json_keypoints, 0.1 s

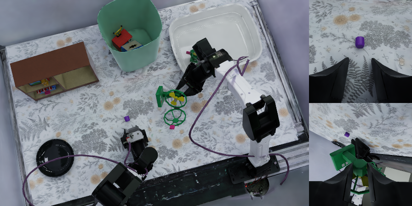R 357 -97 134, -4 58 -82, -74 -57 -36, 28. L 286 124 26, 97 7 -25, 7 -100 0, 44. Camera 57 88 1387, 22 -6 -97, -27 -96 0
{"right": {"points": [361.9, -166.5, 232.0, 375.3, -83.8, 142.8, 339.7, -111.1, 125.2]}, "left": {"points": [170.2, 115.1, 55.6, 288.5, 91.7, 25.7, 283.8, 155.6, 26.0]}}

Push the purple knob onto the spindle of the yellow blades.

{"right": {"points": [362.0, -166.6, 232.0, 364.9, -91.8, 137.6, 350.1, -103.1, 130.3]}, "left": {"points": [173.6, 112.7, 56.7, 292.2, 89.6, 28.1, 287.3, 153.3, 27.8]}}
